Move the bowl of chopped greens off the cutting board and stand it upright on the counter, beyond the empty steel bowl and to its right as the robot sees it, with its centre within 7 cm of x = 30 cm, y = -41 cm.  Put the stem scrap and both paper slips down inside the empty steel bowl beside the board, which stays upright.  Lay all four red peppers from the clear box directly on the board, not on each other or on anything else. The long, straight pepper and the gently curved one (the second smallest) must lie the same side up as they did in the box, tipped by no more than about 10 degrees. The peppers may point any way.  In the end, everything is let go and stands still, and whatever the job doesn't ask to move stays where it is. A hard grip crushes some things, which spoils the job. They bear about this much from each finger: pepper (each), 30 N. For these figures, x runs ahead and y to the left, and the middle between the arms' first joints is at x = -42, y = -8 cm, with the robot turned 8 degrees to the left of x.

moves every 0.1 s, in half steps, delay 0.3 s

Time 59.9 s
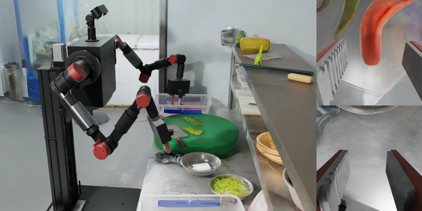C521 R512696608532594511533500406029e449683596 L527710792489599494412487454042e480661831

hold
hold
L500510498
L500522496498504500500
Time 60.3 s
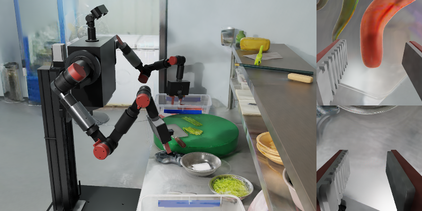C521 R512696608532594511533500406029e449683596 L526712792489599494412487454042e479662831

L498538496500506502500
L496550496500506502500
L495546494
L494540497
L496526498
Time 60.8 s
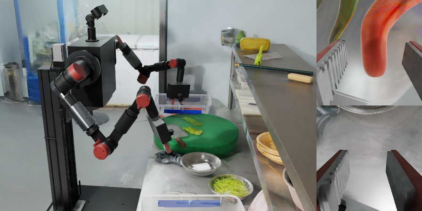C521 R512696608532594511533500406029e449683596 L527717792489599494411487457042e478664831

L498514500
L500506500
hold
hold
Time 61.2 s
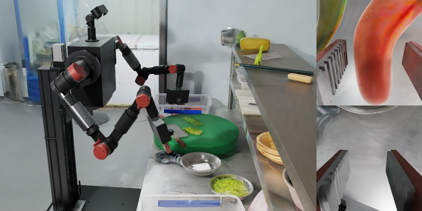C521 R512696608532594511533500406029e449683596 L526725791488599494410487458042e476666831

hold
L500500500500500500495
L500500500500500500495
L500500500500500500492
L500500500500500500492
L500500500500500498492
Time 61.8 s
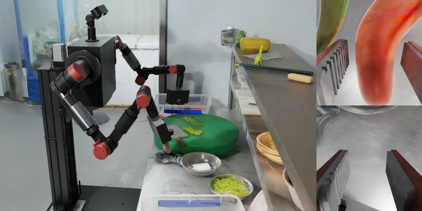C521 R512696608532594511533500406029e449683596 L526725791488599494410487458040e476666831

L500500500500500500492
L500500500500500500492
L500500500500500500492
L500500500500500500492
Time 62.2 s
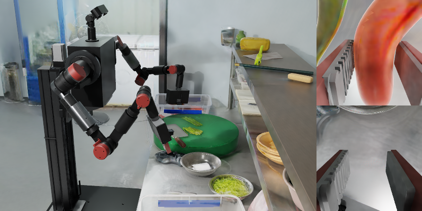C521 R512696608532594511533500406029e449683596 L526725791488599494410487458029e476667831

L500498500500500500492
L498500500500500500495
L500500500500500500495
L500500500500500500506
